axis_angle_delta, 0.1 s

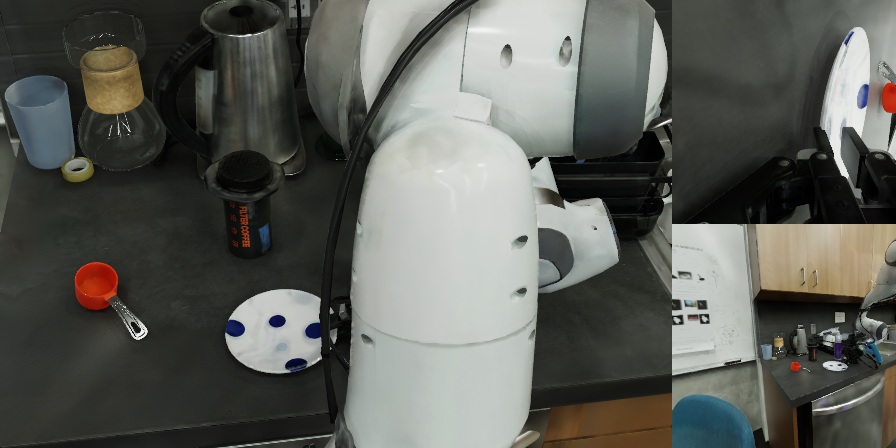R 442 11 24, 15 85 -51, 10 50 86, 15. Camera -303 104 831, 75 -9 -65, -12 -99 0

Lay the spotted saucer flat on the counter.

position: 0.1 -1.5 2.4; rotation: 0.06 -1.00 -0.01 1.0; gripper: 1.6
